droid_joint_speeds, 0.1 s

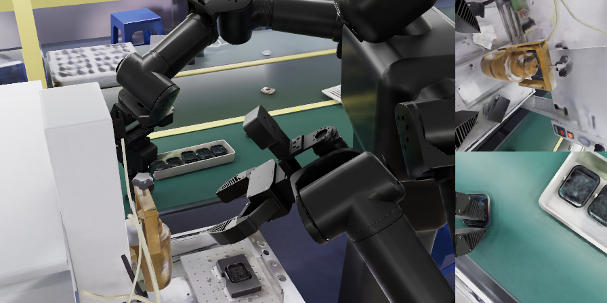R joints 80 -167 -60 -63 102 -63 -27, 531 -151 19, 1 0 -100, -84 54 0, 11. L joints 3 48 22 -154 127 62 79, 363 219 231, 80 -15 -58, -17 -99 1, 94. Camera 353 897 765, -3 -86 -51, -100 3 0

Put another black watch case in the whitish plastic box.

[0.00, 0.00, -0.01, 0.00, -0.01, -0.01, 0.01, 1.00, 0.00, 0.00, 0.00, 0.00, 0.00, 0.00, 0.00, 0.00]
